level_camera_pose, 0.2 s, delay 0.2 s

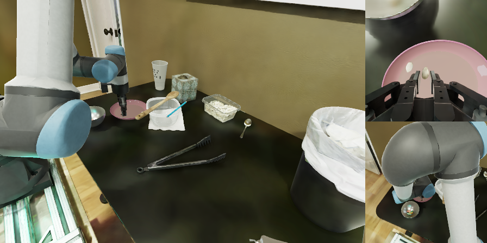R -257 478 749, 1 100 0, -38 0 93, 17. Camera 501, 4 57 82, 100 -7 0
R436620437501600500462500593017

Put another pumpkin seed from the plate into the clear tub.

R436619437501600500461500592000
